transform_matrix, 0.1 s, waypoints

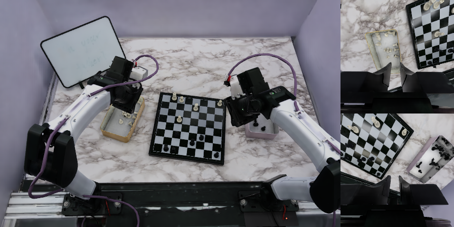R 252 -201 138, 38 18 -91, 44 -90 0, 28. L 317 180 120, 39 -21 -90, -45 -89 1, 28. Camera -169 45 953, 48 -1 -88, -2 -100 1
right matrix: 0.814 0.442 0.378 0.252 0.402 -0.897 0.183 -0.201 0.420 0.003 -0.907 0.138; gripper: 0.028
left matrix: 0.802 -0.454 0.389 0.317 -0.403 -0.891 -0.208 0.180 0.441 0.010 -0.897 0.120; gripper: 0.028

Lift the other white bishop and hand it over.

right matrix: 0.816 0.442 0.372 0.253 0.402 -0.897 0.184 -0.202 0.415 -0.001 -0.910 0.138; gripper: 0.027
left matrix: 0.841 -0.381 0.384 0.324 -0.347 -0.924 -0.158 0.198 0.416 0.000 -0.910 0.097
